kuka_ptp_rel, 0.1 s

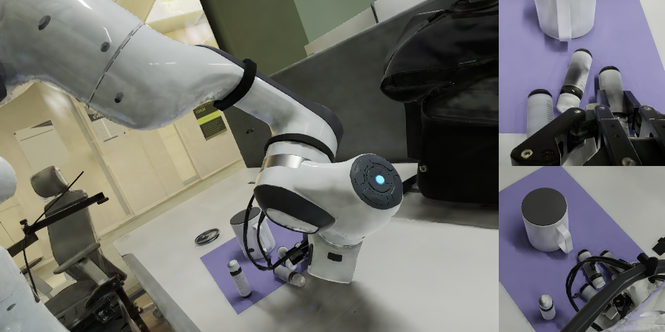R joints -64 59 28 -101 26 120 39, 512 -186 20, 16 80 -58, 98 -19 1, 22. Camera 174 -697 364, 48 85 -20, 76 -52 -38

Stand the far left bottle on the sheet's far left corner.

PTP_REL {A1 1.82, A2 -2.84, A3 0.08, A4 -1.81, A5 -0.48, A6 2.47, A7 2.09}
GRIP(0.5)
